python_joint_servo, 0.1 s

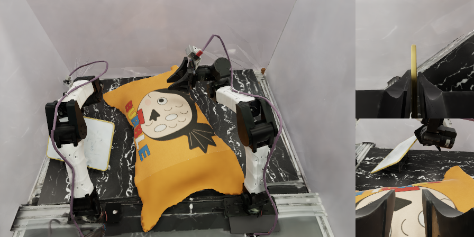R joints 15 117 85 63 -79 31, 410 -16 303, -10 99 8, 99 10 0, 36. L joints 3 131 108 -77 -76 -43, 388 481 152, -7 97 -24, 57 -16 -80, 6. Camera -166 -36 882, 57 0 -82, -4 -100 -3
right.servo_j([0.261, 2.040, 1.483, 1.099, -1.380, 0.543])
right.gripper.move(0.036)
left.servo_j([0.044, 2.286, 1.892, -1.342, -1.330, -0.759])
left.gripper.move(0.006)

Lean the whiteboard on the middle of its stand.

left.servo_j([0.043, 2.298, 1.874, -1.309, -1.338, -0.769])
left.gripper.move(0.000)
